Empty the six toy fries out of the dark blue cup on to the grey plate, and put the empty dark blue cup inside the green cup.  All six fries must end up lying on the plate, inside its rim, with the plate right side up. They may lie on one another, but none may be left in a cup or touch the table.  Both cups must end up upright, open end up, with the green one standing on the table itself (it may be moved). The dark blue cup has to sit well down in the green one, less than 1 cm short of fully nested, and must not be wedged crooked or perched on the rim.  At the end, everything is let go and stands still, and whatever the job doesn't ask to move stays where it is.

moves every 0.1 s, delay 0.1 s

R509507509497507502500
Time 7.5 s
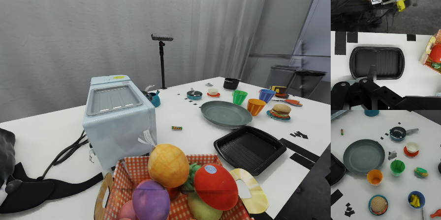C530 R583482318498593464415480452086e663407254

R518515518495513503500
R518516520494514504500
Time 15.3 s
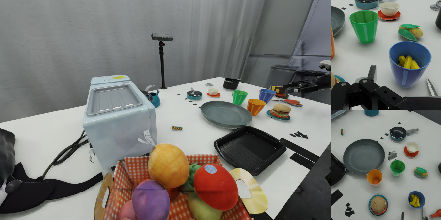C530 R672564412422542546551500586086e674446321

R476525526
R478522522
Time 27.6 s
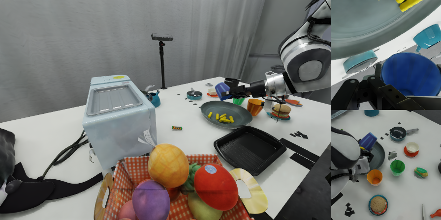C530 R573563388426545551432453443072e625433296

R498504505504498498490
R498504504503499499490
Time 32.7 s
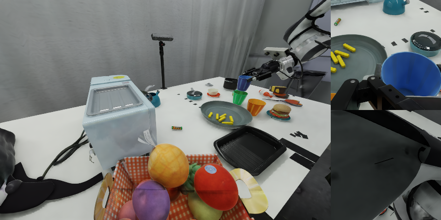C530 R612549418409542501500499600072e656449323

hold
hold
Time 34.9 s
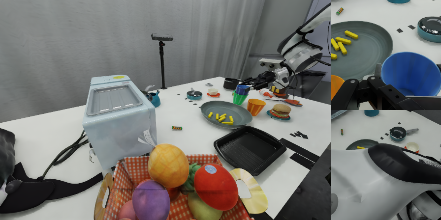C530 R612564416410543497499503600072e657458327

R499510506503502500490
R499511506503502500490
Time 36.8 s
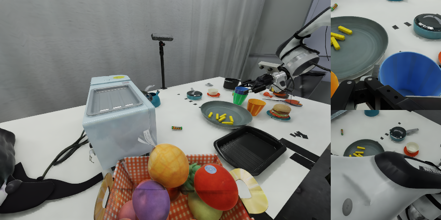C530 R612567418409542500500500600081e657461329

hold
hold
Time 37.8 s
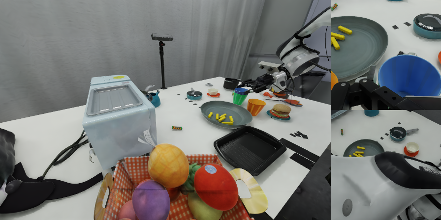C530 R613567418409542501501500600086e658461329

R548460497
R542446494
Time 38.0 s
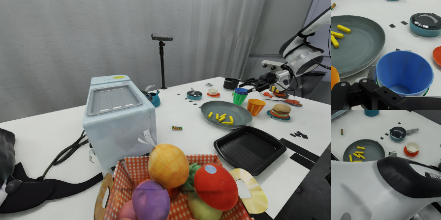C530 R618565419409542502502499600086e660459328

R532436492498498500500
R517451491497498499500
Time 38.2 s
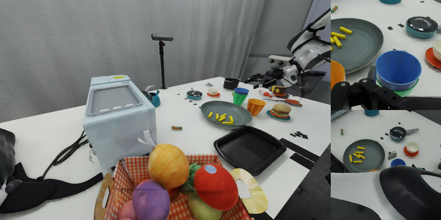C530 R625557420409541503502497600086e662456327

R507469490496498499500
R501488489496498499500
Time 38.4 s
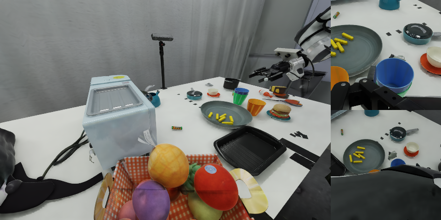C530 R628549421409541503502497600086e664451325

R500499489496498499500
R500503490496497499500
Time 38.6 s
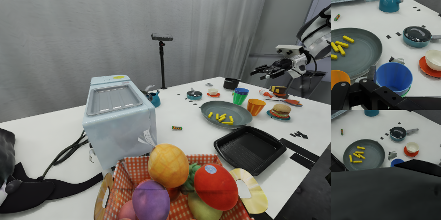C530 R628547420409541503502497600086e664449324

R500501491496497499500
R500499494497498499500
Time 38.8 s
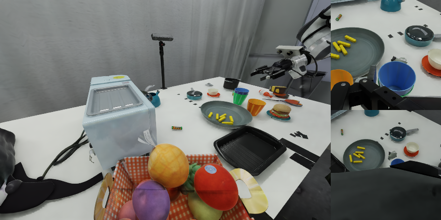C530 R628548419409542502501498600086e664449324

R500499498
hold
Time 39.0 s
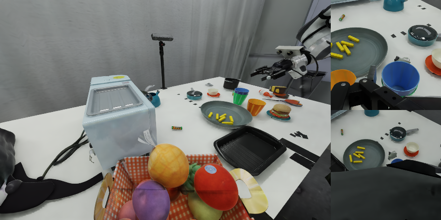C530 R627548418409542501500500600086e664449324

R501498501
R501498501
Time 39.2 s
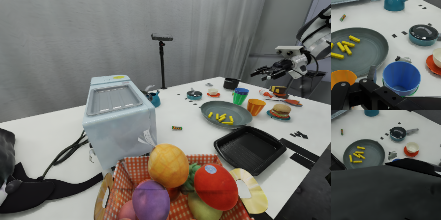C530 R627548417409542500500500600086e663449324

R501499502
hold
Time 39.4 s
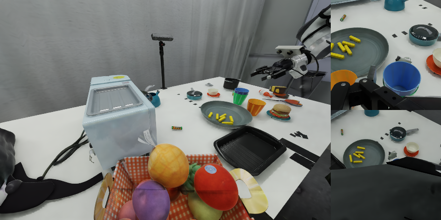C530 R628547417409542500500501600086e663449324

hold
hold
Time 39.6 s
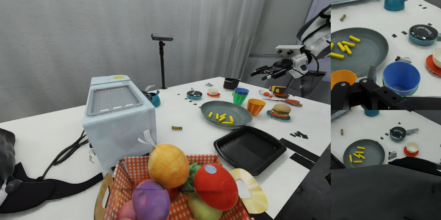C530 R628547418409542500500500600086e663449323

hold
hold
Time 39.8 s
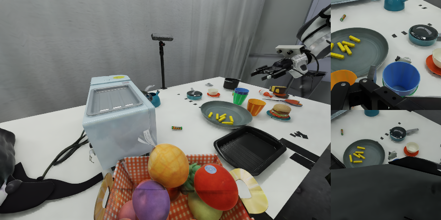C530 R628547418409542500500500600086e663449323

hold
hold
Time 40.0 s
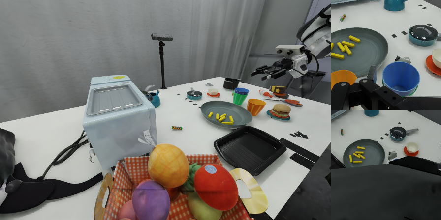C530 R628547418409542500500500600086e663449323

hold
hold
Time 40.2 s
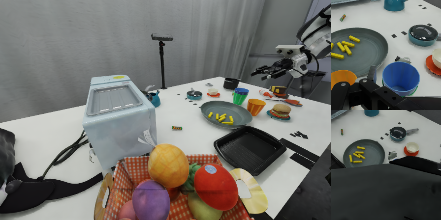C530 R628547418409542500500500600086e663449323

hold
hold
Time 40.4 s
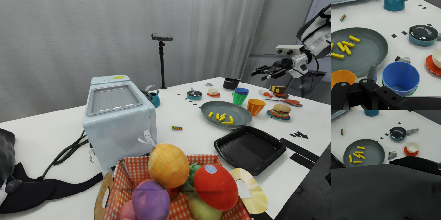C530 R628547418409542500500500600086e663449323

hold
hold
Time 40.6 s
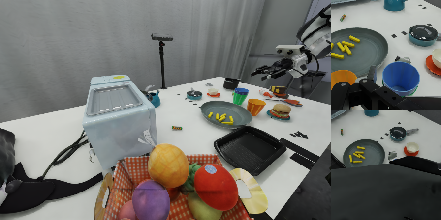C530 R628547418409542500500500600086e663449323

done
